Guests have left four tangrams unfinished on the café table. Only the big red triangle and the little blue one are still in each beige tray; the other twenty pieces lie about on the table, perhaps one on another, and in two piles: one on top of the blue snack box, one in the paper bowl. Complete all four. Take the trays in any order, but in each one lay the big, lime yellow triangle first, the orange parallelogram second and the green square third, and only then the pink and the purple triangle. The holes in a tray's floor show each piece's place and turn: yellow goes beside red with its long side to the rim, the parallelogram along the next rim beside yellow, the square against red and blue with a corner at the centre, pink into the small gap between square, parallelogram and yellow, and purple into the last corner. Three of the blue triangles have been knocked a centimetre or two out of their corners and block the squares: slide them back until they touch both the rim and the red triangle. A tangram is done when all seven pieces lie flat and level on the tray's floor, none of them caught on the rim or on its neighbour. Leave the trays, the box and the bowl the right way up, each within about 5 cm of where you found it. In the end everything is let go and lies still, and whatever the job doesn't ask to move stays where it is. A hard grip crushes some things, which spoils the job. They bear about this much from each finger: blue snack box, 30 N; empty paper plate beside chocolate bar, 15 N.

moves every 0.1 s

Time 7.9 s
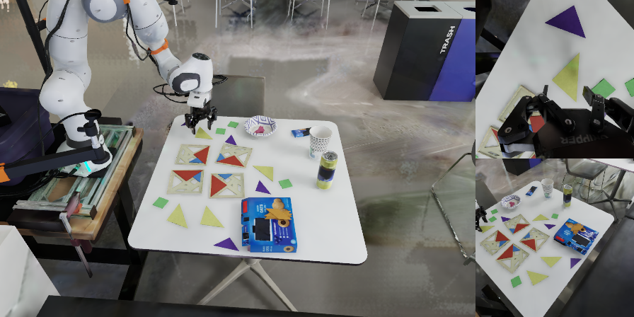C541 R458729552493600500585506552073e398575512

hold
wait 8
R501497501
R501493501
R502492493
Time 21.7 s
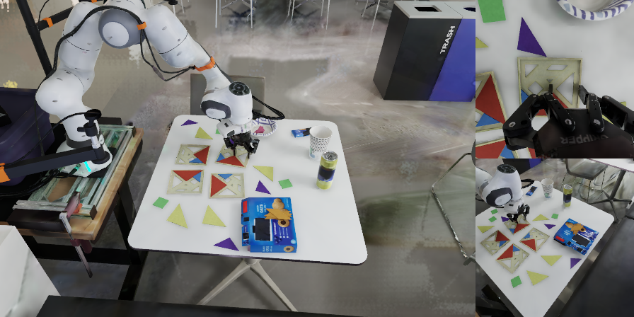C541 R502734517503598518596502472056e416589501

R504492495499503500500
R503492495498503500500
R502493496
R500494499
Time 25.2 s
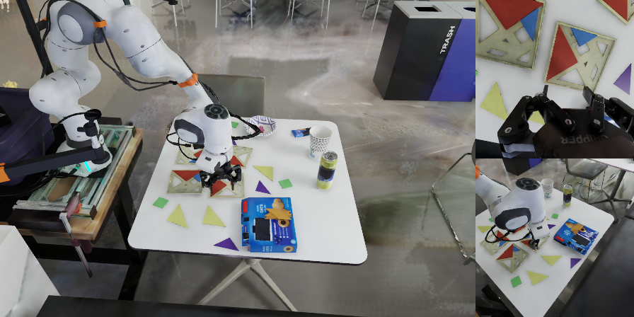C541 R482728458501600505597498525073e403581484

R471502432497475500500
R471504432497475501500
R476511441497477501500
R481518449498480501500
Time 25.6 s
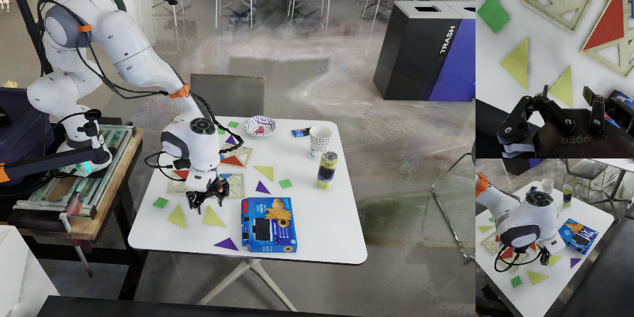C541 R472728437499600501589501545073e400581478

R492523469499486500500
R501526482500491500500
R509521491500495499500
R513515494500497498500
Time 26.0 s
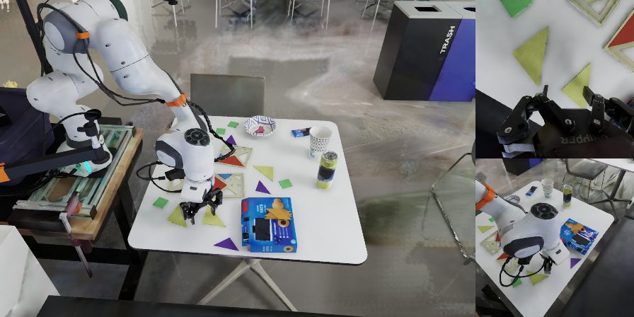C541 R468733433497600501586502551073e400583474

R514510493499497498500
R513507493499497498500
R513506494499497498500
R512506494500497498500
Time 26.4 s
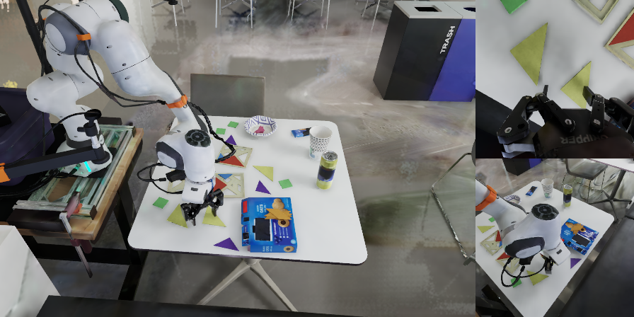C541 R469733432498600500585502552073e401584474

R510506495
R507506497
R504504499
R502502500
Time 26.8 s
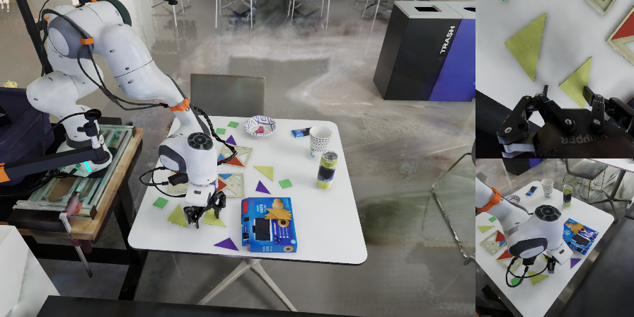C541 R471735431498600500584501554073e403586473

hold
R500498501
R499498502
R499498502
R499498502
R498498501
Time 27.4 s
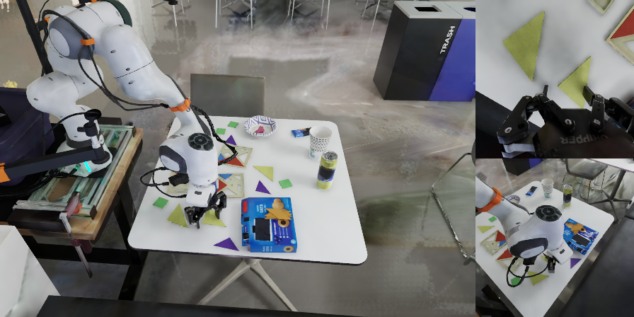C541 R471735431499600500584501554073e403586472

R498498501
R498498501
R498498501
R498498501
R498498501
R502498503
R506498505
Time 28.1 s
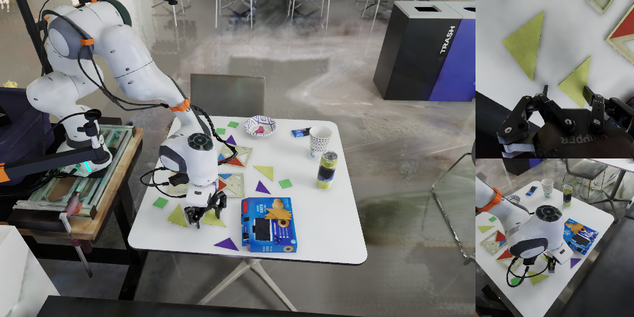C541 R472735431499600501584500554073e403586472

R505499505
R504499503
R502502501
R502505500
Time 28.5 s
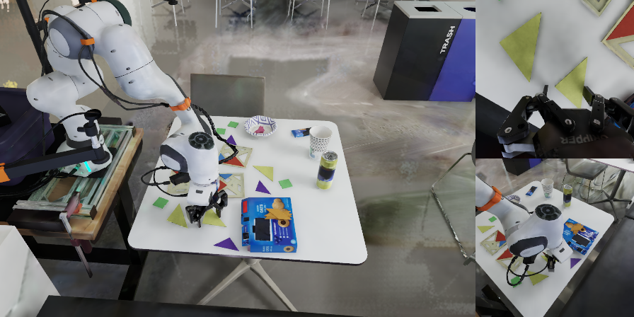C541 R472735432499600501584500554073e403586472

R502506500
R502506500
R502507500
R502507500
R502507500
R502507500
R502507500
R502506500
R503504499
R503504499
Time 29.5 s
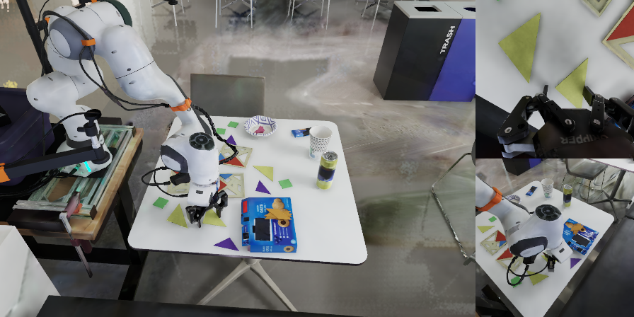C541 R473736432499600501584500554073e403586472

R502504499
R500504499
R499504499
R498504499
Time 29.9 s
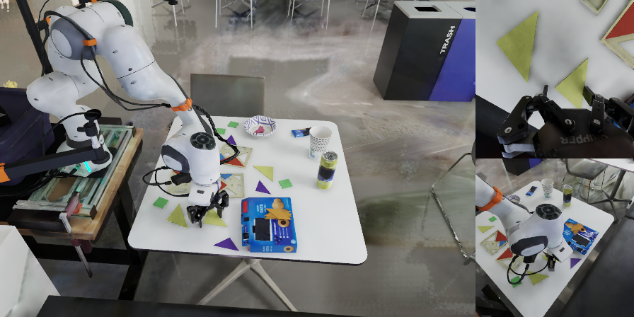C541 R473736432499600501584500554073e404587473

R498504499
R498504499
R498504499
R498504499
R498504499
R498505499
R498505499
R498505499
R498505499
R498505499
R498505499
R498505499
R498505499
R498505499
R498505499
R498505499
R498505499
R498505499
R498505499
R498505499
R498505499
R498505499
R498506499
R498507499
R498507499
R498507499
R498507499
R498507499
R498507499
R498507499
R498507499
R498507499
R498507499
R498507499
R498507499
R498507499
R498507499
R498507500
R498507500
R498507500500500501481
R498507500500500501481
R497507500500500501483
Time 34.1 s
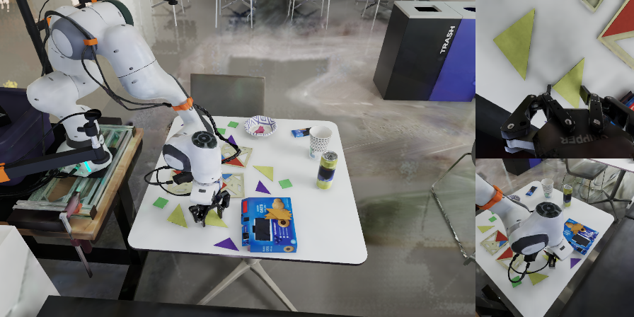C541 R475735432500600500584500554058e404587473

R492510499501501501493
R490512500
R490512500
R490511500
R490511500
R490511500
R490511500
R490511500
R490507499
R491503499
R491496499
R491489499
R491485499
R491481499
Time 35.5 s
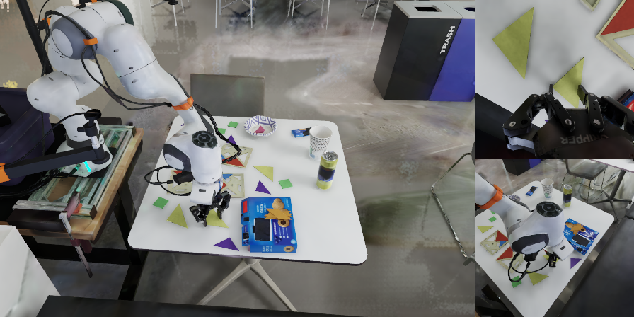C541 R475735432500600500585500553054e404587473

R492482499
R493482500
R494483500
R494484501
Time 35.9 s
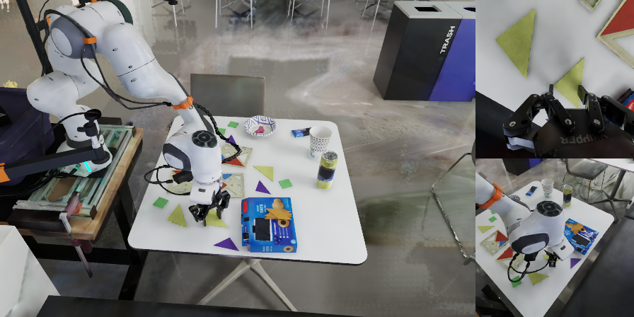C541 R475734432500600500585500553054e403586473

R494485501
R494485501
R494486500
R495489501
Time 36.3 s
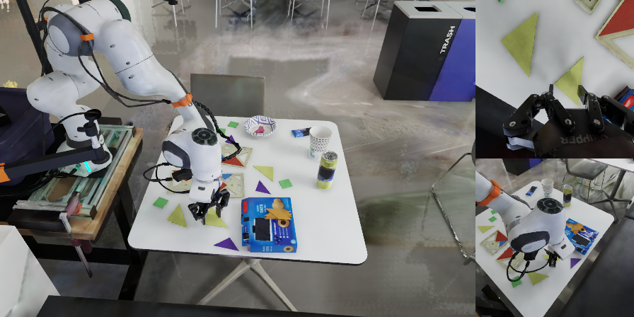C541 R474731431499600500585501552054e402585474

R495495502
R496500504
R497503504
R499503503
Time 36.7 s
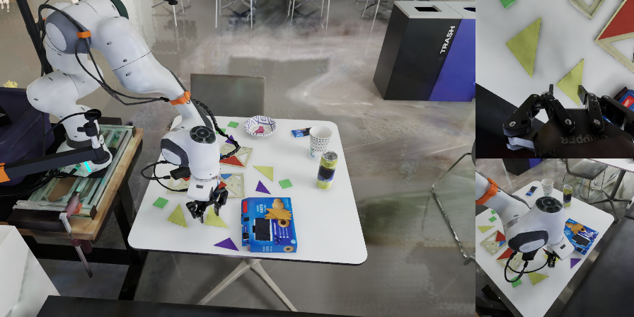C541 R473730432498600501585501553054e401584474

R501502501
R502500499
R503500498
R503500498
R503500498
